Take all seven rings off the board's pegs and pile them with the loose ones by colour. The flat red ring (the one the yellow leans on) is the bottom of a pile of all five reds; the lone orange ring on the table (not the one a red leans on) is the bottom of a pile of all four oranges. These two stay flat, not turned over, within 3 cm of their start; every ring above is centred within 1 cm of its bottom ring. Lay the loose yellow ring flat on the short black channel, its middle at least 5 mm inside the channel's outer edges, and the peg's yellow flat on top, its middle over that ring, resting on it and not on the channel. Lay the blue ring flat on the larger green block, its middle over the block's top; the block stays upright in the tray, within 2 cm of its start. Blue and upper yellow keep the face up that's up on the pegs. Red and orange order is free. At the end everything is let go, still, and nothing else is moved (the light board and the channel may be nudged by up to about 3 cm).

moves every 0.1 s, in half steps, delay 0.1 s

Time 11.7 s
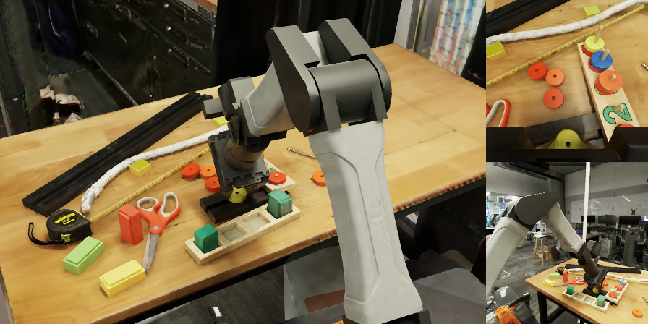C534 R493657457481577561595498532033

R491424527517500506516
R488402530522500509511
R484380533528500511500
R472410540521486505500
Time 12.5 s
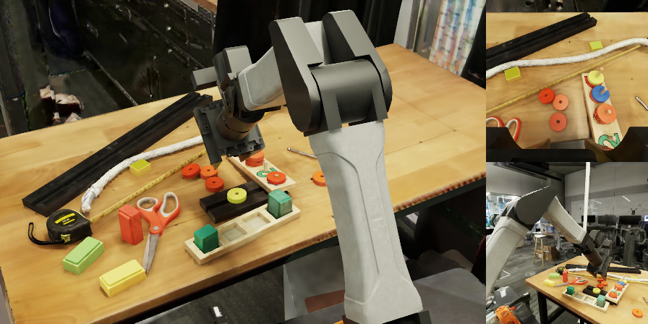C534 R486646469472573563588493548050

R404516565514418480500
R423516545513434484500
R443518531513450489500
R467514514508468493500
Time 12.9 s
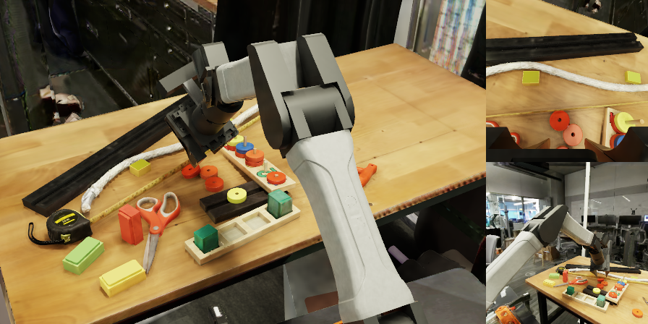C534 R475650478459574554566484573050

R481508505505480496500
R487502500504488499500
R488496502503494501500
R488498502
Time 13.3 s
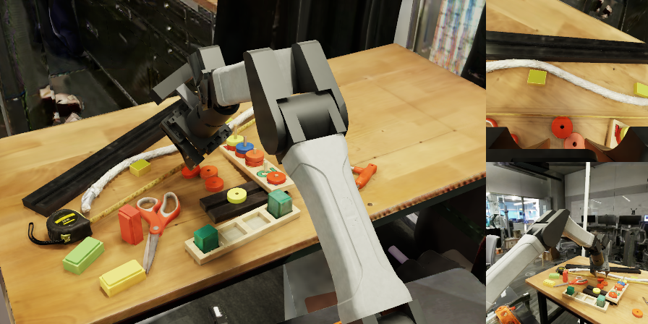C534 R474652478457574551560481577050

R488498502
R491498499
R493502498
R495502498
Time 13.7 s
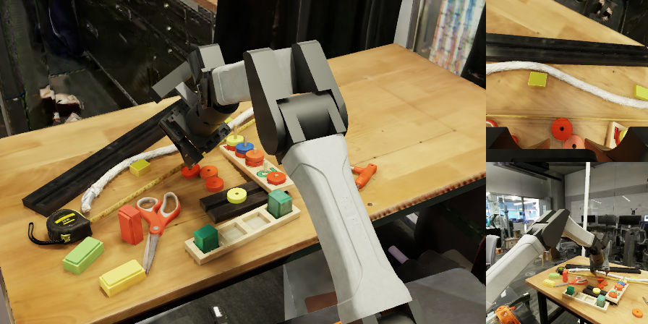C534 R473651478456573552560481578050

R496502499
hold
hold
hold
